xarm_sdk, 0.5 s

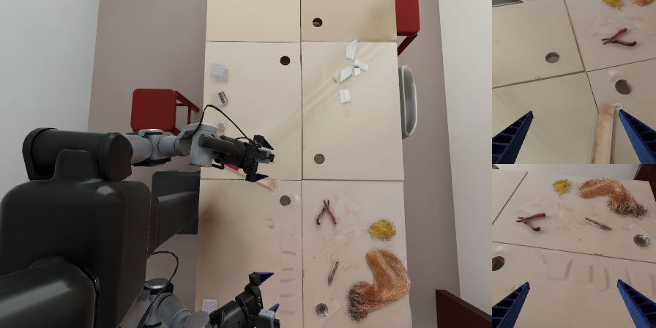R 442 -212 236, 80 14 -59, 18 -98 1, 103. L 424 235 206, 79 -12 -60, -17 -98 -3, 103. Camera 339 168 914, 0 8 -100, 100 2 0
right.set_servo_cartesian([442.5, -212.1, 236.5, 179.5, -54.0, 10.9])
right.set_gripper_position(850)
left.set_servo_cartesian([424.3, 235.0, 206.1, -177.0, -52.8, -12.3])
left.set_gripper_position(850)

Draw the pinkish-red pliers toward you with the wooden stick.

left.set_servo_cartesian([305.7, 261.3, 110.1, -174.0, -44.4, -24.5])
